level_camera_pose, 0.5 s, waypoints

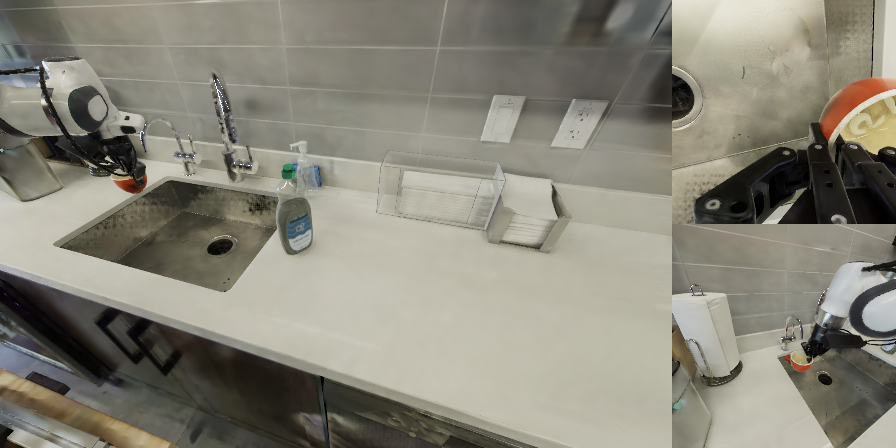R -620 406 755, -7 98 18, -88 -15 46, 7. Camera 482, -1 61 79, 100 2 0
R345601439493598518412485546007

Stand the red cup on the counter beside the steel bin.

R318601440491598516408486537000
